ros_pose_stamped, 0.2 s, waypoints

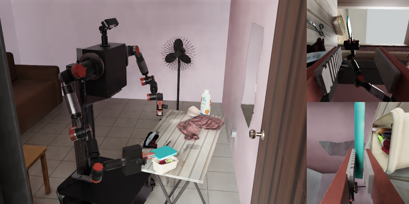R 481 -419 102, 66 75 -4, -4 -2 -100, 9. L 371 29 170, 35 -94 -1, 1 -1 100, 40. Camera 950 -1673 888, -32 88 -34, 94 35 0
right_pose: {position: {x: 0.4810, y: -0.4190, z: 0.1023}, orientation: {x: -0.674, y: 0.260, z: -0.239, w: 0.649}}
right_gripper: {position: 0.0092}
left_pose: {position: {x: 0.3712, y: 0.0286, z: 0.1697}, orientation: {x: 0.700, y: 0.130, z: 0.122, w: 0.692}}
left_gripper: {position: 0.0397}

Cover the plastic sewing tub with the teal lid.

right_pose: {position: {x: 0.4819, y: -0.4198, z: 0.0770}, orientation: {x: -0.674, y: 0.263, z: -0.239, w: 0.648}}
right_gripper: {position: 0.0000}
